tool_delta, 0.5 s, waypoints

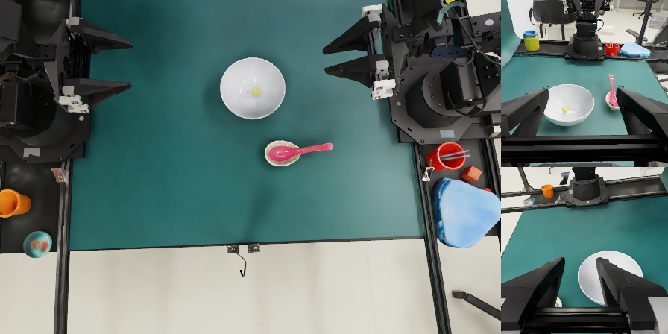R 136 495 280, -97 24 -3, -1 9 100, 31. L -211 491 268, 100 7 6, 6 -6 -100, 68. Camera 764, 0 98 19, 100 0 0

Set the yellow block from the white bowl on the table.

R477522551476445545499
